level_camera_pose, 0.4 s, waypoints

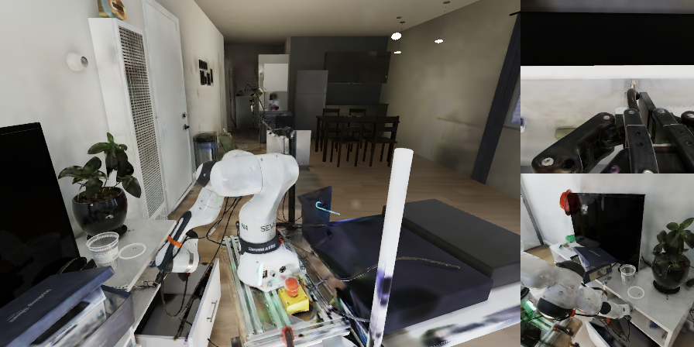R -505 906 1000, -56 83 2, -5 0 -100, 9. Camera 1247, 0 33 95, 100 0 0
R374726500444583502495500400009

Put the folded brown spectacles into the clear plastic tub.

R398707499488599501497500400000
